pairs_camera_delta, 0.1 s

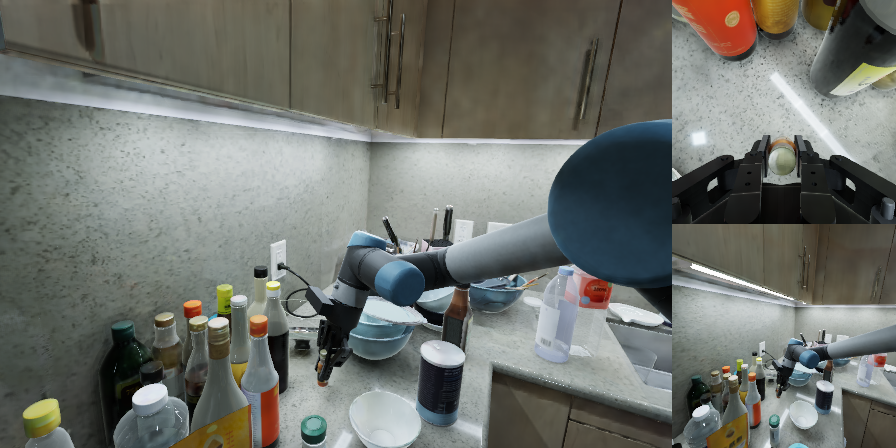R -26 309 703, -33 94 7, -38 -20 90, 22. Camera 524, 3 -98 -21

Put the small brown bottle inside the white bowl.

position x=+34 y=-25 z=-33 rotation rx=+0.8 ry=-8.9 rz=-1.9 grip=-22
